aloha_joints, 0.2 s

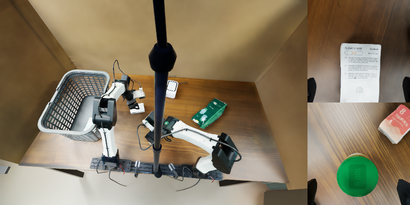R joints 58 85 62 -48 0 0, 174 29 137, 18 29 -94, 84 -54 -1, 96. L joints -2 116 89 -55 23 69, 413 168 95, 13 -40 -91, -96 -28 -1, 92. Camera -147 15 979, 54 3 -84, 8 -100 1
[-0.033, 2.021, 1.545, -0.954, 0.400, 1.203, 0.90, 1.014, 1.487, 1.090, -0.832, 0.000, 0.008, 0.94]

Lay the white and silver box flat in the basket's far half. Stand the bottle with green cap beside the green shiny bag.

[-0.027, 2.065, 1.463, -0.850, 0.402, 1.215, 0.90, 1.011, 1.565, 0.991, -0.714, -0.003, 0.005, 0.95]
